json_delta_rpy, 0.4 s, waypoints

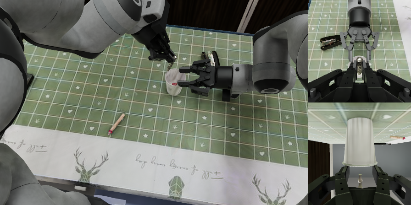R 489 -3 99, -5 98 -18, -100 -5 0, 44. L 487 50 198, 3 -58 -82, -100 -5 0, 9. Camera 6 -5 812, 45 10 -89, 20 -98 0

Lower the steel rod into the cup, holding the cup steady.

{"right": {"position": {"x": -0.2, "y": 0.0, "z": -4.1}, "rotation": {"roll": 0.1, "pitch": -0.1, "yaw": -0.1}}, "left": {"position": {"x": 1.7, "y": -17.9, "z": -39.6}, "rotation": {"roll": 0.1, "pitch": 0.0, "yaw": 0.0}, "grip": 0.00}}
